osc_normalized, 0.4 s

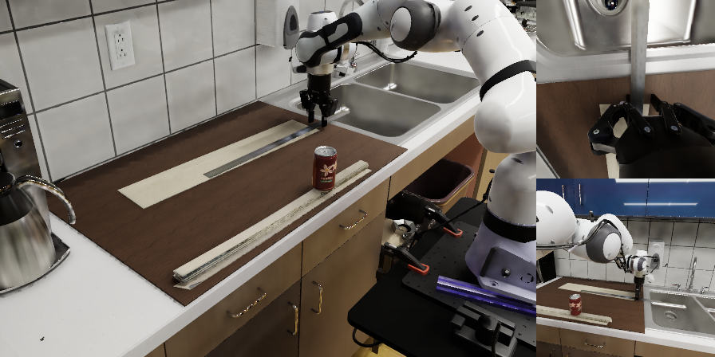R 695 -323 211, -2 0 -100, -100 7 2, 50. Camera -171 959 881, 56 -67 -50, -77 -64 0

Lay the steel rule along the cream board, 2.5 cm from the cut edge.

[0.002, 0.001, -0.002, 0.000, 0.000, 0.000, -0.16]
